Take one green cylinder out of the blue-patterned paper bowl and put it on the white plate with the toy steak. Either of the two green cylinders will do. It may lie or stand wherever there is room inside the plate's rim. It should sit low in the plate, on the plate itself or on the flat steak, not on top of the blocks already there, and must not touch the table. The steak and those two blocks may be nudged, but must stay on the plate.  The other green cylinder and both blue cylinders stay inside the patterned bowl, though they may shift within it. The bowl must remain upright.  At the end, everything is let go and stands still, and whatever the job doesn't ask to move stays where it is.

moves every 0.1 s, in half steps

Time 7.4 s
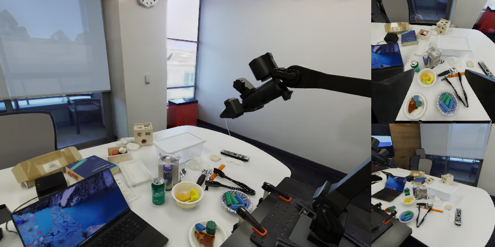C520 R540548411446562557572499569085

R497510505498502499500
R492534517491508496500
R486572533479516491500
R484610546470524488500
R487640549465532485500
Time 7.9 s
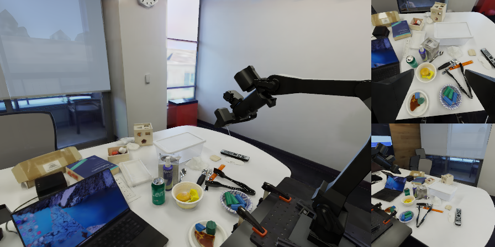C520 R537565418458574553581504559085

R494666547461540480500
R506686542458544476500
R519694530460546474500
R533696516463546473500
R546688502469546471500
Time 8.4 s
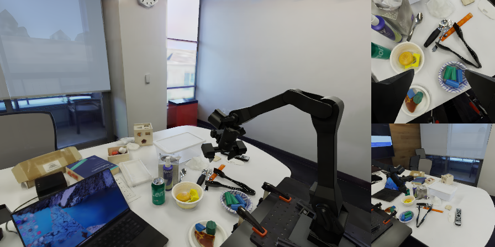C520 R542612425493594534597499523085

R553674487474544472500
R556650478478538473500
R551622475483530476500
R544590477488522480500
R527552484495514489500
